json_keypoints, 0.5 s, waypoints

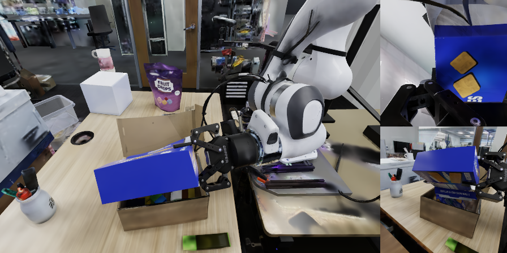R 391 322 234, 96 28 -2, -19 61 -77, 71. Camera 370 591 537, 0 -80 -60, -100 0 0
{"arm": {"points": [276.3, 288.2, 235.6, 400.1, 294.1, 268.9, 382.8, 349.6, 198.5]}}

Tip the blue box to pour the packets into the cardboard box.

{"arm": {"points": [275.8, 293.6, 245.7, 399.8, 301.9, 277.3, 381.3, 354.7, 205.8]}}
